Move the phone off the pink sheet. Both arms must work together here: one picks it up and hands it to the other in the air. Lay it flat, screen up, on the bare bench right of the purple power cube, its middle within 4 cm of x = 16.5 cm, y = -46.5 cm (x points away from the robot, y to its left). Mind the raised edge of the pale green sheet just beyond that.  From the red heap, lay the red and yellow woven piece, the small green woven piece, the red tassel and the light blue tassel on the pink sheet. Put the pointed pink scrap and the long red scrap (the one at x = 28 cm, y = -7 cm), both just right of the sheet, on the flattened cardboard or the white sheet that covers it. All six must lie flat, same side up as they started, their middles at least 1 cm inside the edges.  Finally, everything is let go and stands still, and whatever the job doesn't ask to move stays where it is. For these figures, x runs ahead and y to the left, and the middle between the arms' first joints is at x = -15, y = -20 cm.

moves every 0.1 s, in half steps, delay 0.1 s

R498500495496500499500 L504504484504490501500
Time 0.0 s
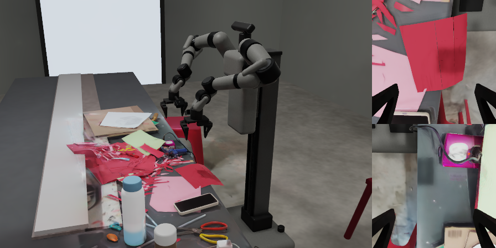C520 R486674748501600500406501465089e516585818 L514671664497600501595502533089e584585629

R495500492494500498500 L505508470507480505500
R492500487492500497500 L509512452511470506500
R489498483491502497500 L515518446512466507500
R486500480487502495500e496488492 L517520436512462507500e534472506
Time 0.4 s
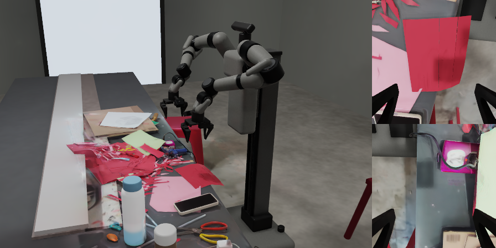C520 R486673746502600496407501464089e516586818 L514672659494600507589502546089e588584629

R485502477486502493500e495486492 L518520434512460507500e529470508
R480494474487500495500 L511512434509462510500
R480490467484500498500 L503508433506464513500
R479494469484500496500 L512516436509462512500
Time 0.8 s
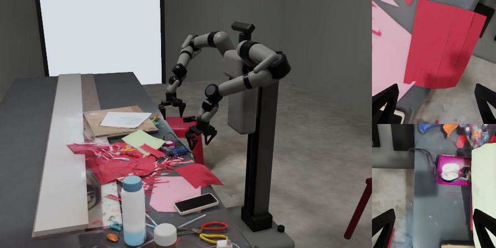C520 R484673740507599487407502464089e515585817 L517676648486598514573501568089e594579630

R484500475485502495500 L516518438509460512500
R485504476484502492500 L513516435506462513500
R487500472483502494500 L511516434506462513500
R482500472485502495500e491502490 L513516435505462515500
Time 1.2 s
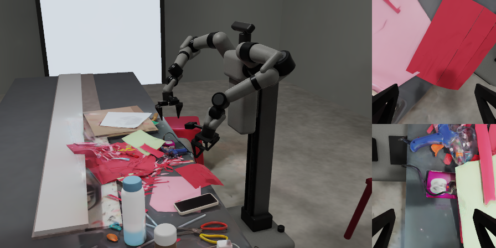C520 R481672734510596475407501464089e513587816 L519679637475595516553500585089e598577631

R485500471486500493500e491504490 L513514435505462515500
R479494471484500496500 L516516433503462514500
R484494469483500494500 L518516434503462514500
R483498470483502494500 L518518438502462513500
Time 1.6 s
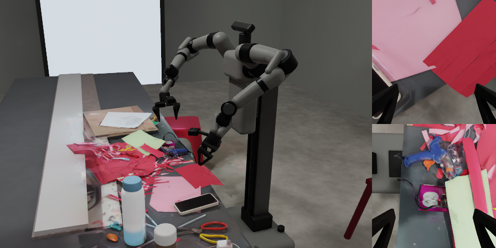C520 R478672728514593465407500464089e512589815 L520681625460591512529500596089e600576632

R486504474484502492500 L519518437502462513500
R487500472483502494500 L518520438501462515500
R484500473485502495500 L519522435499460515500
R485500471485502495500 L521530435497460514500
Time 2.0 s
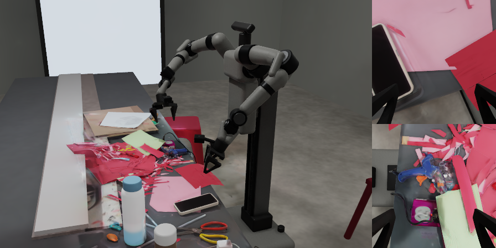C520 R476671722518587455407500465089e510592814 L522684613449586502503499600089e601577631

R483498470483502494500 L517536436497462514500
R486498474485500495500 L515546442498468512500
R488500481489500496500 L509548457498474510500
R490502486491502495500 L506542466497480508500
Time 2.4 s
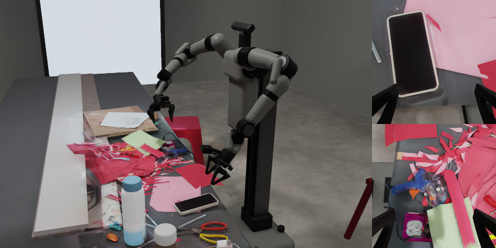C520 R473671717520582447406500465089e509596813 L525690601443581488480500598089e600581630

R493500491493502495500 L503526480499486504500
R494500494 L499520480497490503500
R496500494496500499500 L497518480496492505500
R493500495 L501522481497492503500
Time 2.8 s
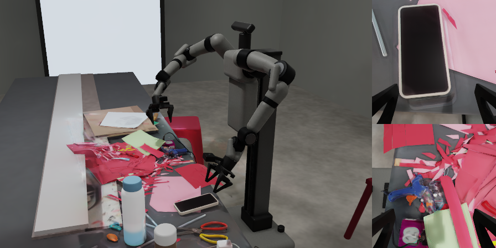C520 R472670714521580443406500465089e508598812 L526696597441579482470499595089e598587629

R494502498497500497500 L502520488499494502500
R494500498 L500512489499494502500
R496500499497500497500 L500508489
L500508489497496501500
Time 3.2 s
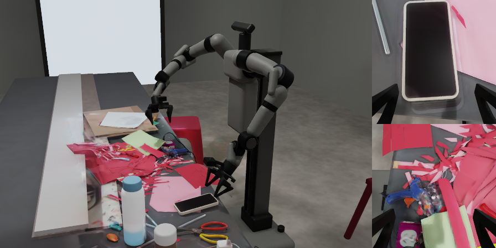C520 R471670713521578442406500465089e507599811 L527700595441578480466499594089e597591628

R497502501 L500508489
R497500501498500499500 L500510489497496503500
R497500501 L502508490
R497502503 L501506492
